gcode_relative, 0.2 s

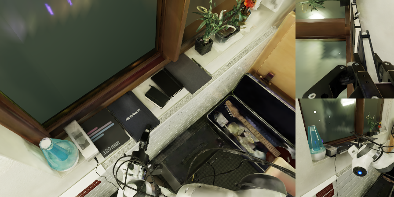R 651 128 12, 52 -85 0, 0 0 -100, 24. Camera 410 350 944, 34 -30 -89, -67 -74 0

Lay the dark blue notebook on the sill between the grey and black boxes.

G91 G1 X0.4 Y0.2 Z1.0 A0.0 B0.0 C0.0 S37.8
